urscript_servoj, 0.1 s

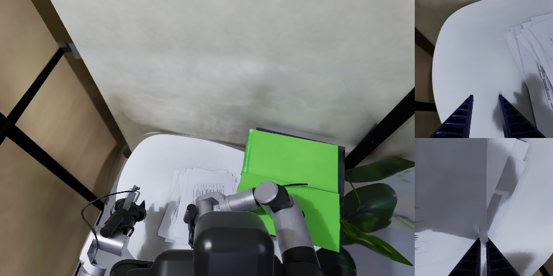R joints -83 -14 101 -86 -81 47 93, 200 97 23, -18 15 -97, -98 -1 18, 9. L joints 23 42 7 -134 36 50 95, 344 311 159, 73 -16 -67, -34 -93 -16, 35. Camera -12 19 1306, 50 0 -87, 0 -100 -1
servoj([-1.4535, -0.2477, 1.7600, -1.4974, -1.4224, 0.8281, 1.6166]) # right
rq_move(233) # right
servoj([0.4057, 0.7276, 0.1278, -2.3462, 0.6263, 0.8808, 1.6546]) # left
rq_move(168) # left

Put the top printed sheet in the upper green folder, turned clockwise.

servoj([-1.4519, -0.2485, 1.7600, -1.4985, -1.4181, 0.8263, 1.6179]) # right
rq_move(255) # right
rq_move(165) # left
